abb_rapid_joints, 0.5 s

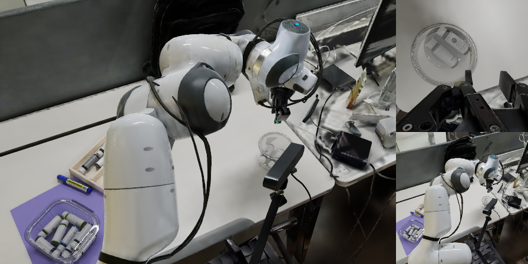R joints -21 53 -42 -83 41 123 36, 447 -588 163, 5 -5 -100, 93 -35 6, 36. Camera -171 6 1002, 59 -30 -75, -44 -90 0
MoveAbsJ [-21.2,53.3,-42.4,-82.5,40.7,123.4,36.3], vmax, fine, tool0;
g_MoveTo 35.6;

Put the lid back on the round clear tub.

Stop;
